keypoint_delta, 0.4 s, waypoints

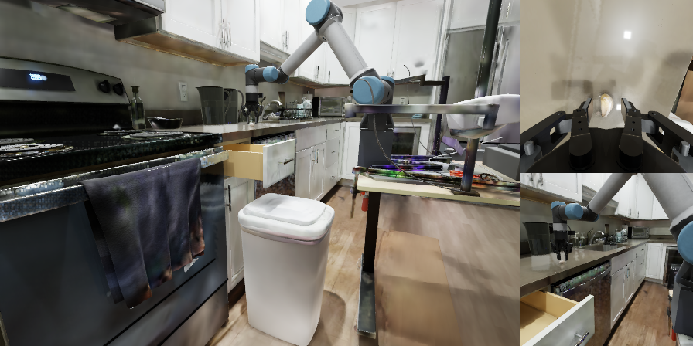R -44 49 1575, 0 100 1, 96 0 -28, 40. Camera 87, 0 23 97, 100 1 0

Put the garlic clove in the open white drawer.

R499513498496499501504499499
